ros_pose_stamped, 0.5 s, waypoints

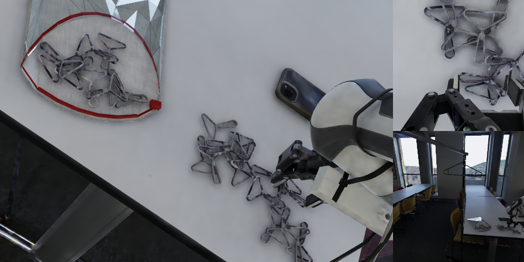R 530 -405 19, 1 0 -100, 56 83 0, 62. Camera 302 210 696, 38 -52 -76, -22 -85 47
pose: {position: {x: 0.5300, y: -0.4049, z: 0.0187}, orientation: {x: 0.292, y: 0.956, z: 0.000, w: 0.006}}
gripper: {position: 0.0624}

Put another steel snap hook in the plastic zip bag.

pose: {position: {x: 0.5624, y: -0.3774, z: 0.0851}, orientation: {x: 0.293, y: 0.956, z: 0.001, w: -0.002}}
gripper: {position: 0.0217}
